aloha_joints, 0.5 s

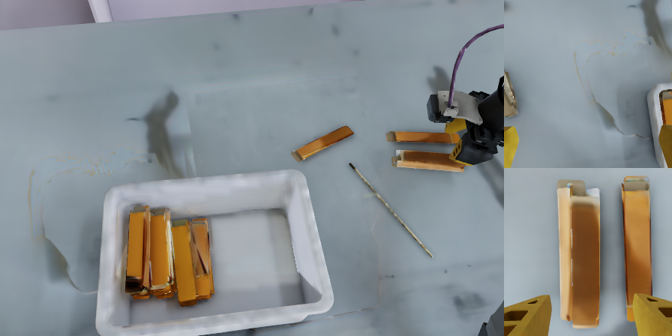R joints -18 125 100 -63 -22 -103, 422 -382 55, 13 34 -93, 99 -10 11, 51. L joints 12 77 97 -84 7 12, 271 350 305, 47 -1 -88, -1 -100 0, 93. Camera -115 -2 703, 60 -2 -80, -2 -100 1
[0.218, 1.336, 1.701, -1.465, 0.114, 0.203, 1.00, -0.313, 2.177, 1.739, -1.108, -0.377, -1.800, 0.55]

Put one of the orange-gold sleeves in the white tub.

[0.218, 1.336, 1.701, -1.465, 0.114, 0.203, 1.00, -0.256, 2.271, 1.744, -1.102, -0.376, -1.729, 0.55]
